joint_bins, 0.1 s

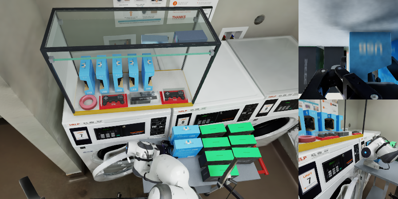R joints 88 -29 -98 -147 -103 92 144, 419 -288 -153, 5 -92 -40, 100 6 0, 71. Camera 4 -12 1028, 58 -8 -81, -5 -100 7

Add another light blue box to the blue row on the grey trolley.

127 128 130 127 129 128 128 206
